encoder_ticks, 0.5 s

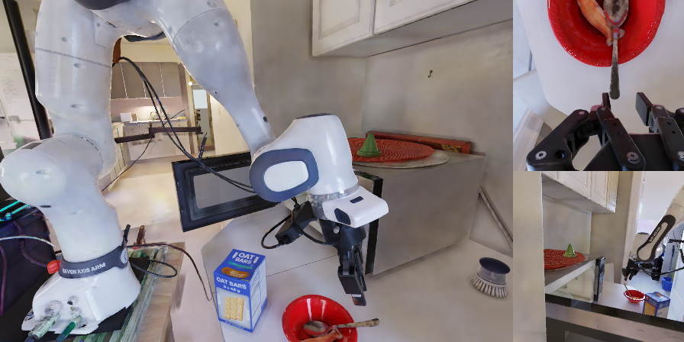R joints 0 15 -17 -139 -7 169 26, 537 -168 136, 23 -15 -96, 55 84 0, 36. Camera 301 -510 491, 13 95 -27, 99 -15 -4
2053,2216,1854,471,1973,3965,2340,36

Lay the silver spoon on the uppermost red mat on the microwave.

2015,2341,1891,523,2012,4033,2344,36
